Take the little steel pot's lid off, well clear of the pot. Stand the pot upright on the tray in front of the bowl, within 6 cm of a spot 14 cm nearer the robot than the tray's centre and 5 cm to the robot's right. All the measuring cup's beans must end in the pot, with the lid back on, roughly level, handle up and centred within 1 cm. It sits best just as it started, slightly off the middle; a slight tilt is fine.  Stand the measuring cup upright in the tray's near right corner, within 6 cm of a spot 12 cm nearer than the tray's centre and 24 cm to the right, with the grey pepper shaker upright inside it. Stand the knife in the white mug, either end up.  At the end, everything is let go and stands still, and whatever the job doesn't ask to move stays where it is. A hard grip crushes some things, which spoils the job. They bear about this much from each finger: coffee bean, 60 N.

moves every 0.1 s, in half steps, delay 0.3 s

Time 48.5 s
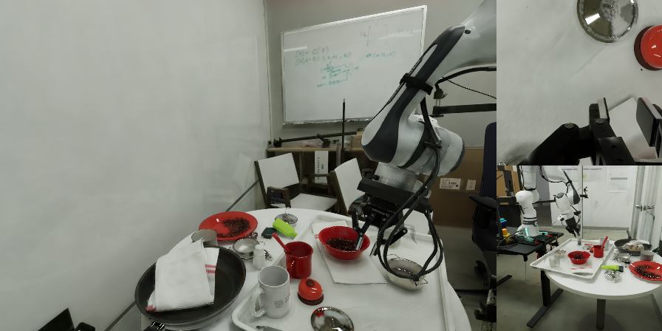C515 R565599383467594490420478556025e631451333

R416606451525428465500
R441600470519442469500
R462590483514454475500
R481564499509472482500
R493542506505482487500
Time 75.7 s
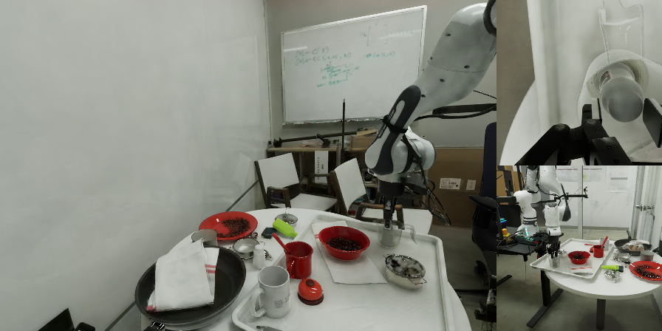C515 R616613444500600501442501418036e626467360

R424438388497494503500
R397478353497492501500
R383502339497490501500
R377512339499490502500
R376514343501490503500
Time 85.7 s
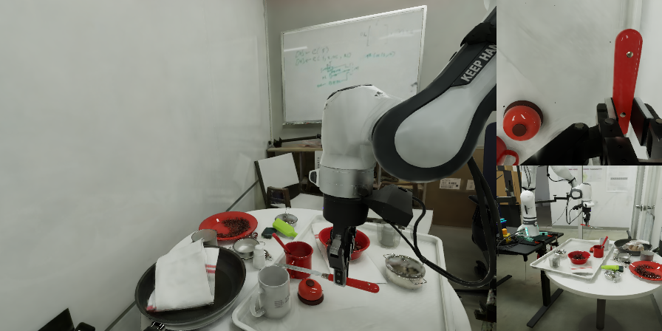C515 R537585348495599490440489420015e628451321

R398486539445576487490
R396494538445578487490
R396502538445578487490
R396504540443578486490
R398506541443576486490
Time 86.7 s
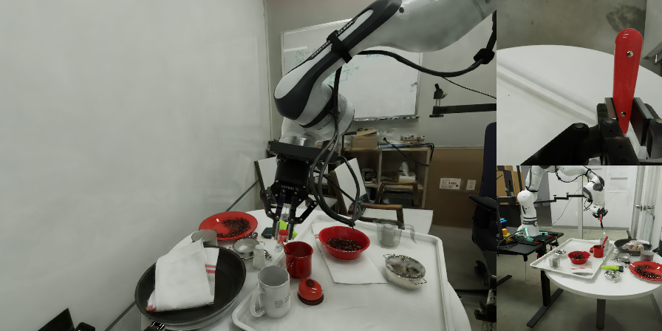C515 R510571361470575441405480523015e612463335

R444552533465544495490
R459574533477532497490
R474594533486520499490
R482606534492514499490
R483604532497510503490
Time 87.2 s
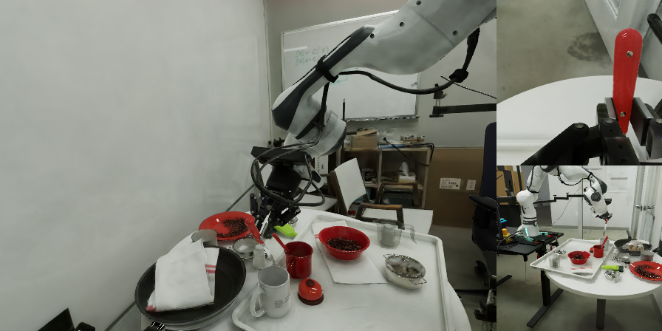C515 R500573366451560437419497559015e607469341

R483600532498506506490
R479584526500504506490
R476572523501504507490
R473558519501504507490
R474550517501506507490
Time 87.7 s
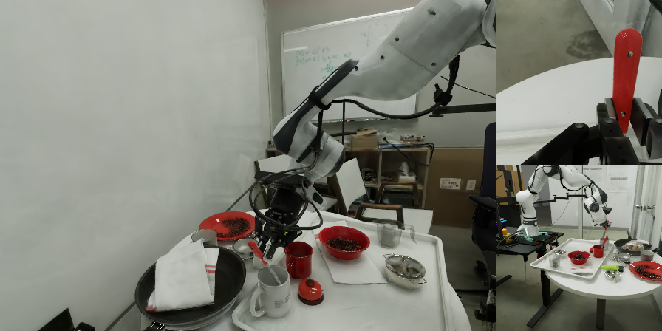C515 R501589369450559436423503563015e602477345

R474538516501506509490
R476530516501506509490
R478524517501504509490
R478522517501504507490
R479520515501504507490
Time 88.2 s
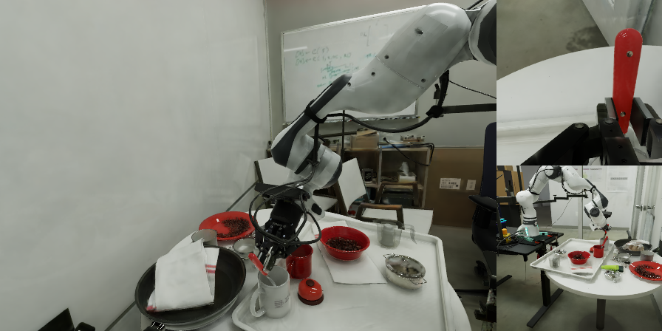C515 R501595369450559436423503563015e600481347

R481522514501504507490
R484522513500504506490
R490516509
R493508506
R497500503
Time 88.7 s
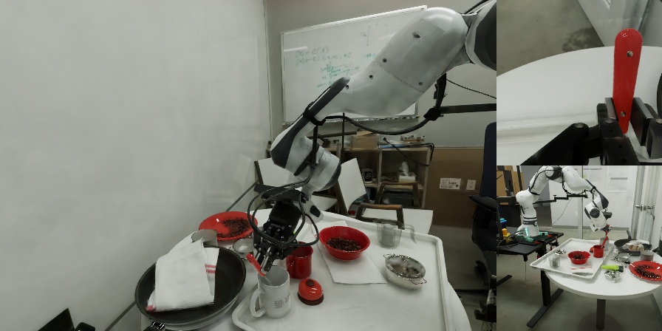C515 R499597370448558437423501564015e599482348

hold
hold
hold
hold
hold
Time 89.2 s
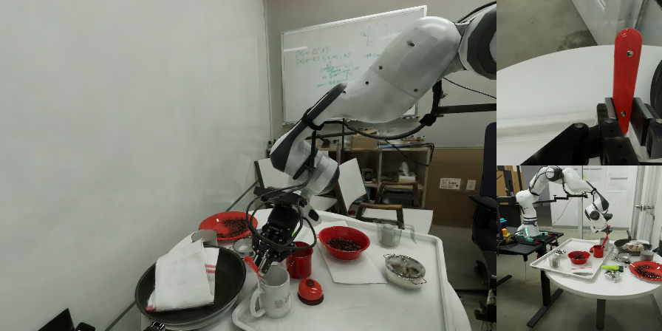C515 R498598372447557437424500565015e599485349

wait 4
R503498497501500498519
R503498497501500498519
R503498497501500498519
R503498499501500498511
hold
hold
hold
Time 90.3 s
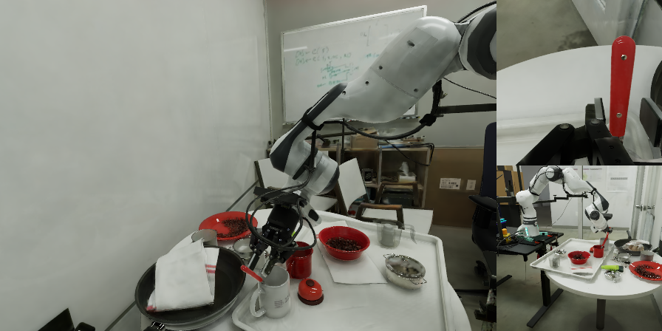C515 R498598372447557437424500565033e599485349

R504500500
R504500500
R505500498
R505500498
hold
R508490507
R513480516
R526454532
R537432543
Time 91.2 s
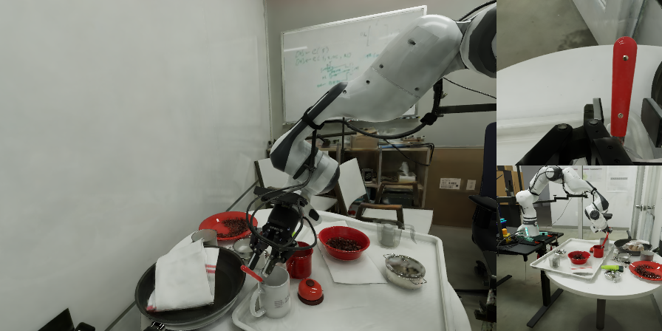C515 R498598371447557438424500565034e599484349

R547402549
R554382554
R555374550495500502500
R553376545495500502500
R541404527493498501500
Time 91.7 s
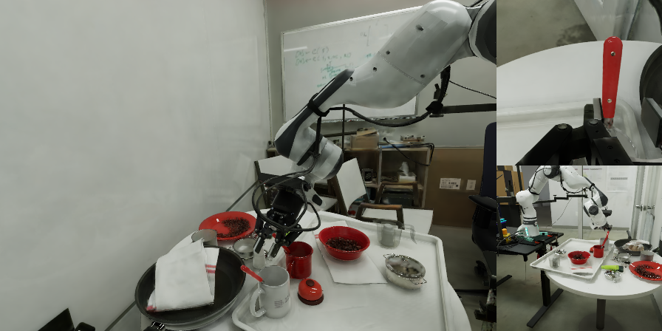C515 R503589379448560439424499565034e603479349

R529430514493498501500
R516464502493498501500
R508488497
R505500493
R502500494
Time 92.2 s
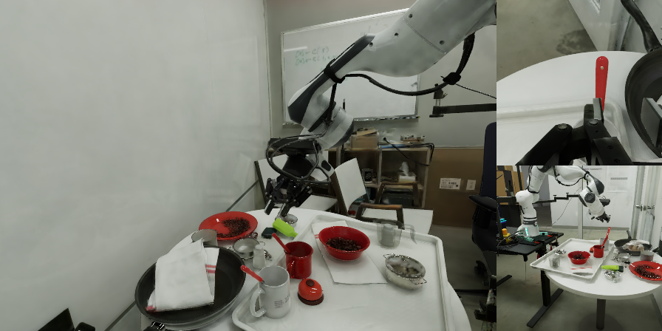C515 R510570388446559440425499566034e611470349

R501498496
R499496497
hold
hold
R497500503
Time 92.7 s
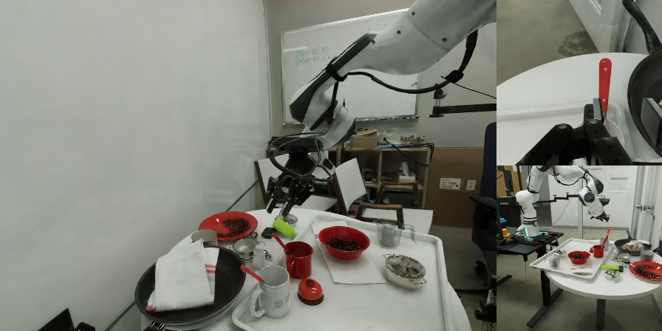C515 R511569387447558439425500566034e612469348

R494500504
R495502502
R495502502
R495504502
R497504503
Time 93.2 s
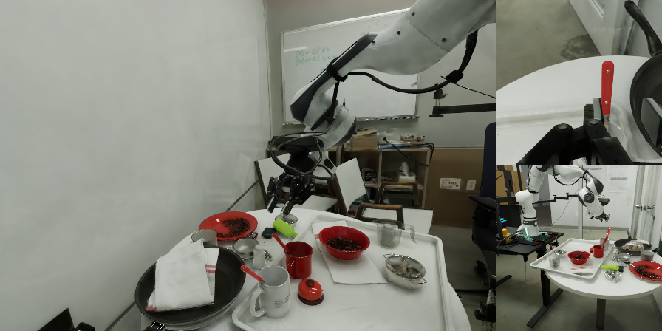C515 R512569387447557438424501565034e612469349

R497506503
R499506502
hold
hold
hold
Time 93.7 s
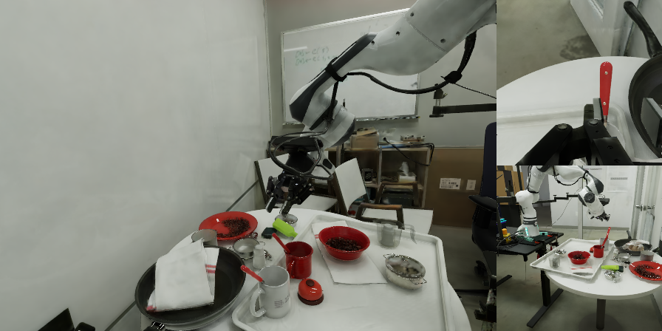C515 R511569387447557437424500565034e612469349

hold
hold
hold
hold
hold
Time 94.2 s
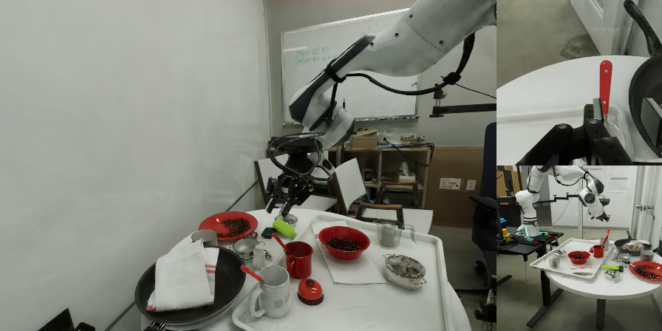C515 R511569387447557437424500565034e612470349

hold
hold
hold
hold
hold
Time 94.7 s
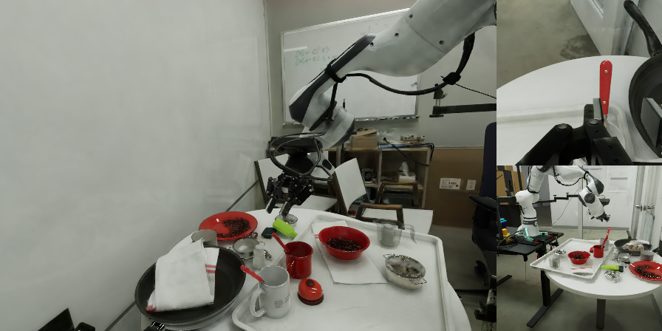C515 R511569387447557437424500565034e612470349

hold
hold
hold
hold
hold
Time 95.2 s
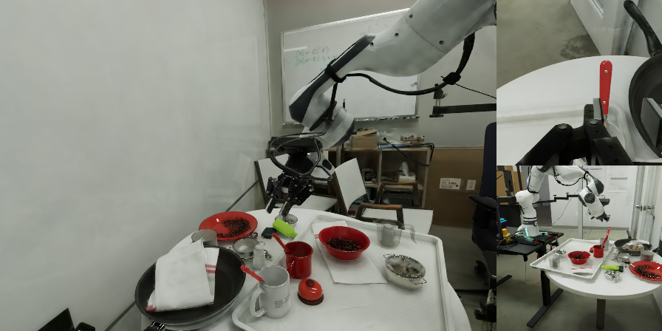C515 R511569387447557437424500565034e612470349

done
